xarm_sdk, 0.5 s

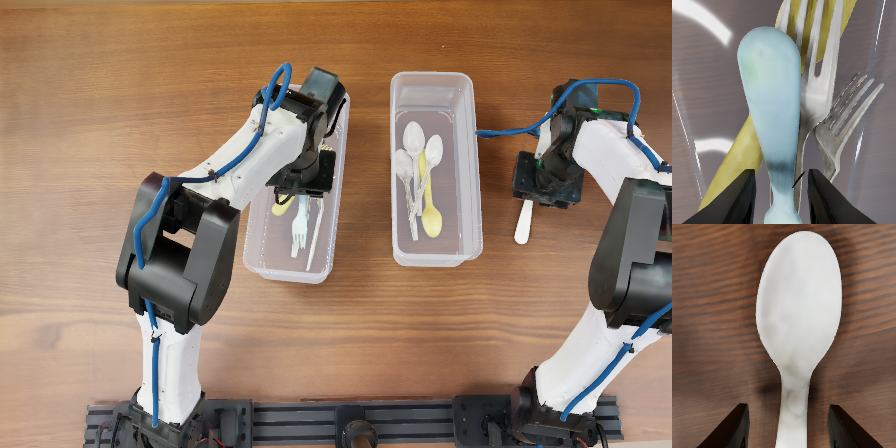R 351 -305 22, 2 0 -100, -27 -96 0, 39. L 358 73 49, -1 0 -100, -13 -99 0, 27. Camera 22 28 908, 31 -1 -95, -2 -100 0
right.set_servo_cartesian([351.2, -305.1, 21.8, -179.8, -1.2, -15.7])
right.set_gripper_position(352)
left.set_servo_cartesian([357.9, 72.5, 49.0, -179.9, 0.4, -7.4])
left.set_gripper_position(247)

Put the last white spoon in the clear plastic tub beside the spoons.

right.set_servo_cartesian([343.2, -304.8, 6.1, -180.4, 1.1, -16.8])
right.set_gripper_position(314)
left.set_servo_cartesian([361.5, 77.2, 153.0, -180.6, -1.9, -6.8])
left.set_gripper_position(632)
